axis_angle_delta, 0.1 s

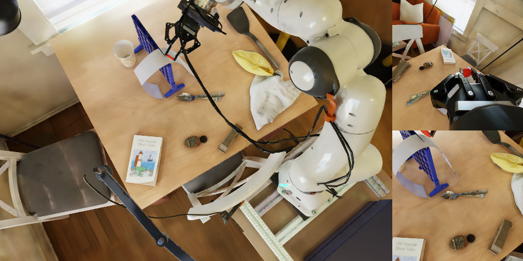R 608 142 304, -21 83 -51, 84 42 34, 31. Camera 161 366 1236, 19 -13 -97, -60 -80 -1

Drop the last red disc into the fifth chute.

position: 4.6 -0.7 2.0; rotation: 0.51 0.66 -0.55 10.6; gripper: 0.0
